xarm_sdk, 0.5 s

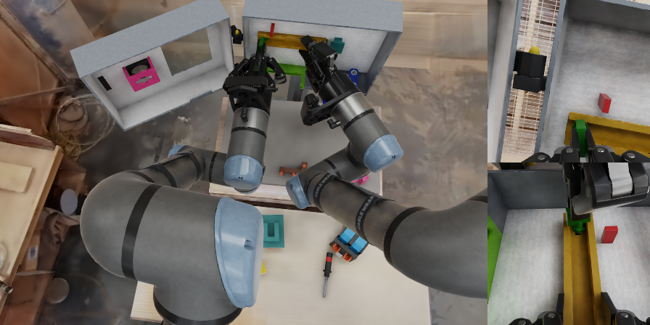R 778 -13 1120, 87 50 1, 0 -1 100, 37. L 766 87 1121, 100 -9 1, -9 -98 20, 9. Camera 247 80 1769, 35 5 -94, 5 -100 -3
right.set_servo_cartesian([777.9, -13.5, 1120.2, 89.6, -0.6, 120.1])
right.set_gripper_position(360)
left.set_servo_cartesian([765.8, 87.0, 1120.5, 87.3, -78.5, 87.3])
left.set_gripper_position(87)

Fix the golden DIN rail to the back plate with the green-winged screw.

right.set_servo_cartesian([779.0, -16.2, 1119.4, 89.6, -0.6, 119.7])
right.set_gripper_position(0)
left.set_servo_cartesian([764.8, 85.6, 1121.6, -80.8, -85.1, 254.9])
left.set_gripper_position(1)
